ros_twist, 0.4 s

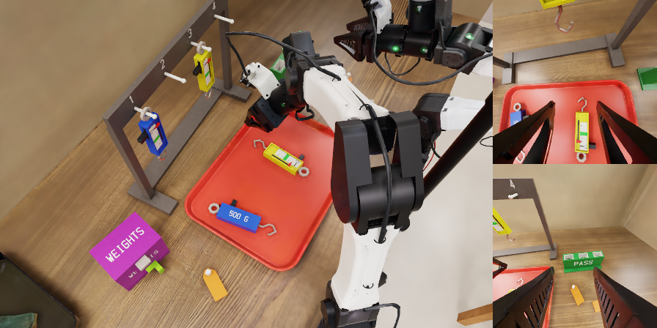R 263 -277 244, 93 -12 -35, -12 -99 1, 55. L 356 -44 145, 59 2 -81, -7 -100 -7, 57. Camera 110 415 794, 26 -44 -86, -86 -51 0

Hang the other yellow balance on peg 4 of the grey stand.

right_twist: {linear: {x: 0.000, y: 0.000, z: 0.000}, angular: {x: 0.00, y: 0.00, z: 0.00}}
right_gripper: {position: 0.055}
left_twist: {linear: {x: -0.064, y: -0.013, z: -0.058}, angular: {x: 0.02, y: 0.72, z: -0.04}}
left_gripper: {position: 0.058}
